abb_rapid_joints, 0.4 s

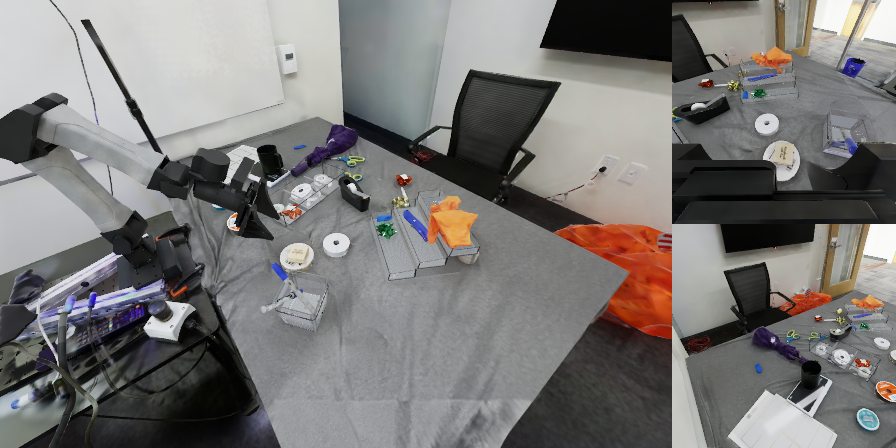R joints -29 81 37 13 8 6, 325 -199 143, 68 -53 -51, -62 -79 -1, 74. Camera 192 -728 610, 39 62 -67, 81 -58 -6
MoveAbsJ [-28.5,80.8,36.5,13.4,7.9,5.5], vmax, fine, tool0;
g_MoveTo 74.0;

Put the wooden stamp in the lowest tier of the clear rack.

MoveAbsJ [-29.4,83.3,34.0,15.1,8.6,5.8], vmax, fine, tool0;
